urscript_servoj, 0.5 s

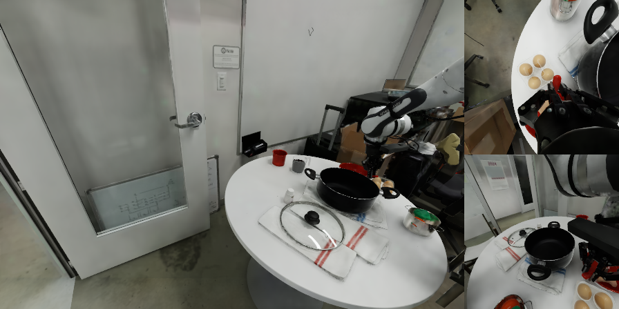R joints -20 68 -11 -74 9 126 -15, 558 -318 83, -27 8 -96, 30 95 0, 16. Camera 344 731 605, 71 -53 -47, -59 -81 3
servoj([-0.3535, 1.1816, -0.1896, -1.3002, 0.1605, 2.1959, -0.2587])
rq_move(206)

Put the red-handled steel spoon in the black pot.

servoj([-0.2908, 0.7770, -0.2059, -1.7360, 0.1717, 2.3741, -0.1774])
rq_move(255)
